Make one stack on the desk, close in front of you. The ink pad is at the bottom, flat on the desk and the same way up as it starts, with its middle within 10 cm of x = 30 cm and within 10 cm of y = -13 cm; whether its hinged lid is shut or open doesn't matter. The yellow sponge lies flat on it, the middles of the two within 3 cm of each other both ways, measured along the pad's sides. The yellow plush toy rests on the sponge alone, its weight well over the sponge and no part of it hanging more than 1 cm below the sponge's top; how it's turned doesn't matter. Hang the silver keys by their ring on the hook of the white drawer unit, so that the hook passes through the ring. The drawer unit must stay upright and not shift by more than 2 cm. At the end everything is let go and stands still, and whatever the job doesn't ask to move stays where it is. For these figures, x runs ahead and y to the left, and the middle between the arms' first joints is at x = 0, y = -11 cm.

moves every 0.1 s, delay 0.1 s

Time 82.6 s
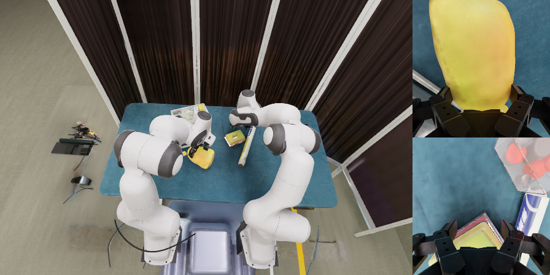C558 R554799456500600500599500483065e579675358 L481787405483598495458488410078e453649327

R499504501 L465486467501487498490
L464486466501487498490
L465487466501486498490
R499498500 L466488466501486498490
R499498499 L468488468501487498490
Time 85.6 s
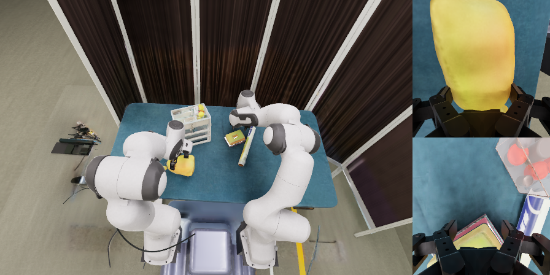C558 R554800457500600500599500483065e580675359 L454784385487599491491490401077e443643305

L500502502
L500502502
L500501503
L500501503
L500500503
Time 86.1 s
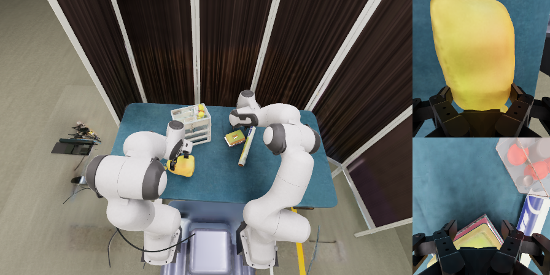C558 R554800457500600500599500483065e580675359 L454784385487599491491489401077e443643306

hold
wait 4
R500503501
R500506501
R500511501
R500516501
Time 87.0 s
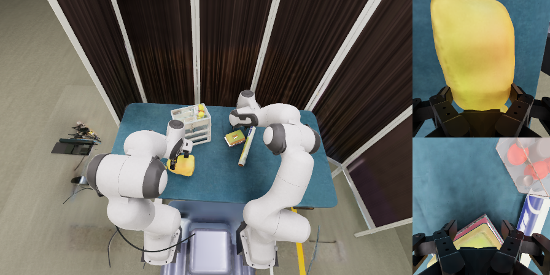C558 R554800456500600500599500483065e580676359 L454784386487599490491489401077e443643307

R500521503
R500525504
R500524504
R499521503
R498515501
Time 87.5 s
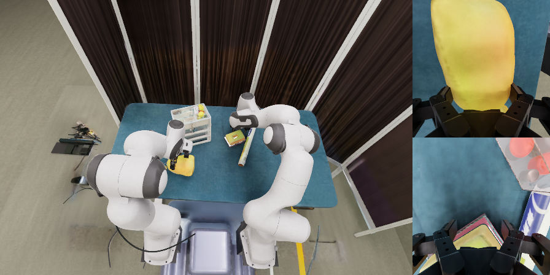C558 R554805455499600499599500483065e580677360 L454784386487599490491489401077e443643307

R497510499
R495507497
R495505496501498499500
R492504493501497499500
R490502491501496499500
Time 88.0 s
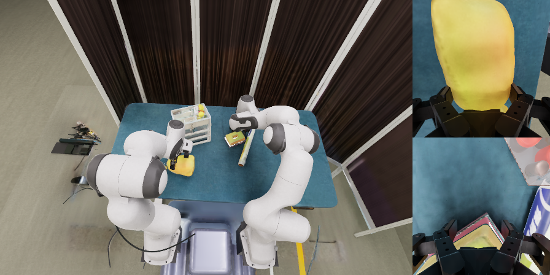C558 R553808453499600499599501483065e580678360 L454784386487599490491489401077e443643307

R488501487502495499500
R486500484502495499500
R485499480502494499500
R484498477502494499500
R483498474502494499500
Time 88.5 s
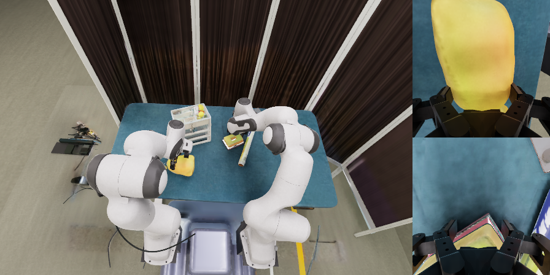C558 R549809448498600499599501488065e579676359 L454784386487599490491489401077e443643307

R482498472501494498500
R482498470501494498500
R482497469502494498500
R483497469502494499500
R484497468502495499500
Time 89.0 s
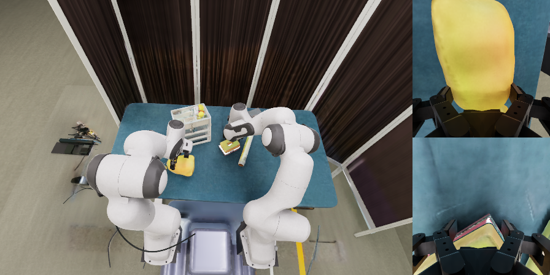C558 R541809438499600498600501495065e577672356 L454784386487599490491489401077e443643307

R485497468502496499500
R485497468502496499500
R485497468502497499500
R486497467502497499500
R486497467502498499500
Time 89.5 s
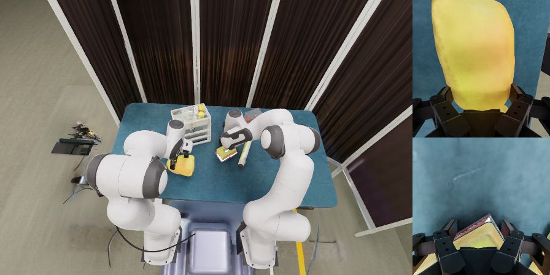C558 R535809426499600498600501499065e574667352 L454784386487599491491489401076e443643307

R487497467
R487497468
R487497468
R487497469
R488497470
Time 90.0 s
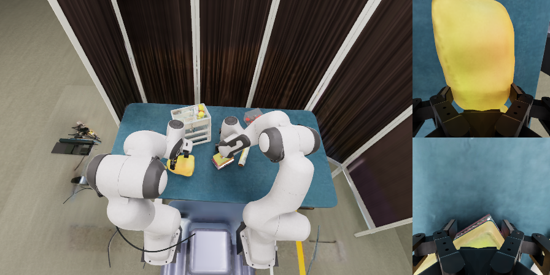C558 R529809414499600498600501500065e571663348 L454784386487599490491489401076e443643307

R492497480
R492498482
R492498484
R493498488
R493498489
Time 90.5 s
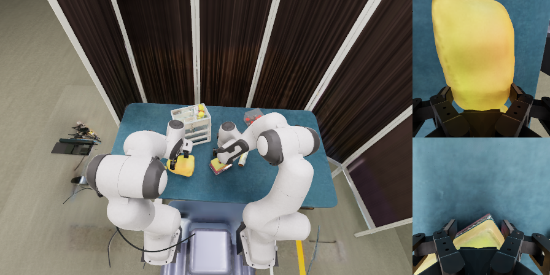C558 R526809406499600498600501500065e568660345 L454784385487599490491489401076e443643306

R494498490
R494498491
R495498494
R495498494
R495498494
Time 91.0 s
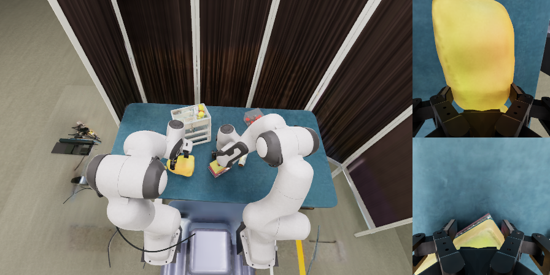C558 R524809402500600498600500500065e567659343 L454784385487599490491489401076e443643306

R495498494
R494498494
R494498495
R495498497
R496498499
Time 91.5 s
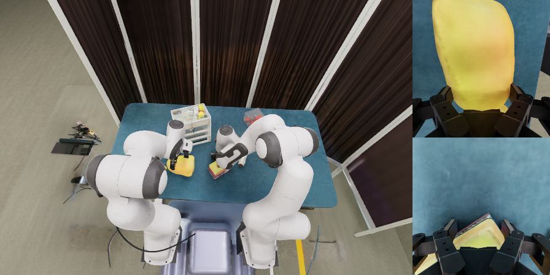C558 R523809400500600498600500500065e567658343 L454784385487599490491489401076e443643306

R497499500
R497499501
R498499501
hold
hold
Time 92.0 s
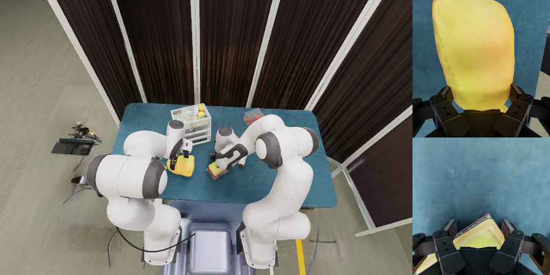C558 R522808400499600500600501501065e566658342 L454784385487599490491489401076e443643306

hold
hold
hold
hold
hold
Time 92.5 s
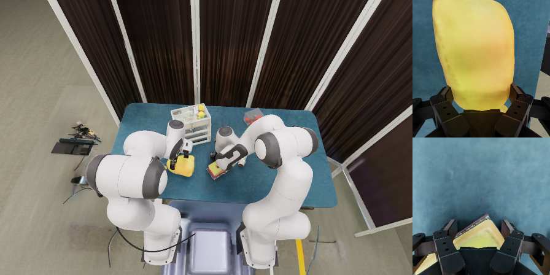C558 R522808400500600500600500501065e566657341 L454784385487599490491489401076e443643306

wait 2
R500490505 L506489500500496500490
R501480511 L512478500500492500490
R507467510 L524471499500488500490
R513457508 L537468500500485500490
R518453504 L544470500500485500490
R527457494498498498500 L548476500500485501490
R534462484498498498500 L548481500500485501490
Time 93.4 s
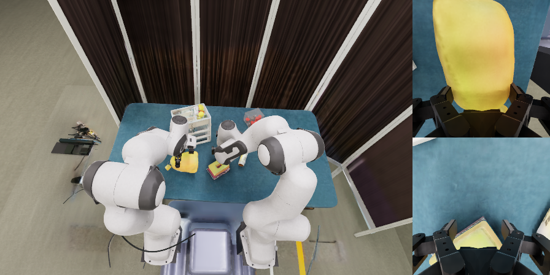C558 R524797405498600502600502499065e566652333 L461775385489599490504490401076e443642300

R540466477497498498500 L549485499499485501490
R534475478497498498500 L538490499499488501490
R535478477498498498500 L539492500498487500490
R536480475498498499500 L541494500498486500490
R540480473498498499500 L547495501498485500490
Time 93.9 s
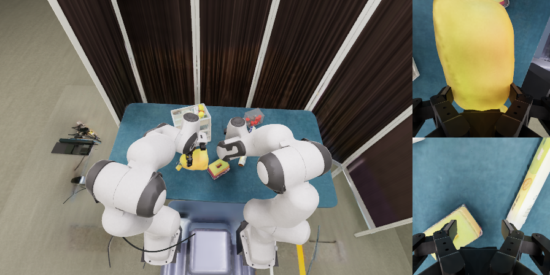C558 R535786400499600502600501500065e562646317 L475770384490599489518491402076e445642298

R534483477 L541497501498488501490
R536483477 L543500501497488501490
R537484475 L545503501497487501490
R541484473 L549504501497485500490
R532487477 L542505501497488500490
